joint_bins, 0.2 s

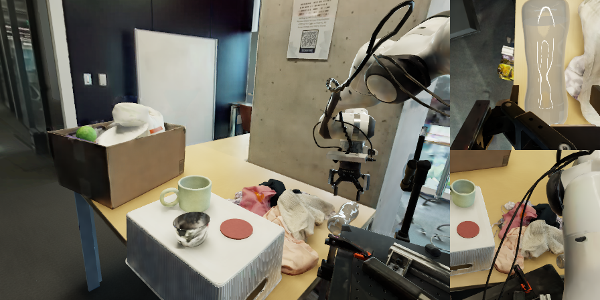R joints -19 64 -44 -89 50 116 21, 356 -491 106, -10 26 -96, 97 -21 -15, 79. Camera 328 517 557, 48 -82 -30, -85 -52 5

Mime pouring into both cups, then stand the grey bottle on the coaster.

127 128 129 128 128 129 127 231
